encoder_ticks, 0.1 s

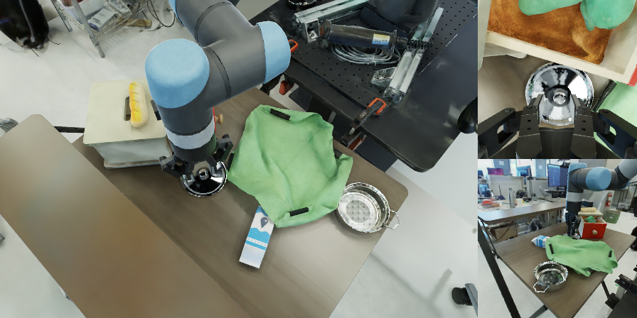R joints -191 -48 90 -132 -90 99, 689 5 34, 1 1 -100, -94 34 0, 34. Camera 808 245 598, -31 -33 -89, -74 67 0
-125,1502,3072,544,1026,3174,34

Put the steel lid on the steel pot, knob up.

-124,1506,3076,539,1023,3175,0
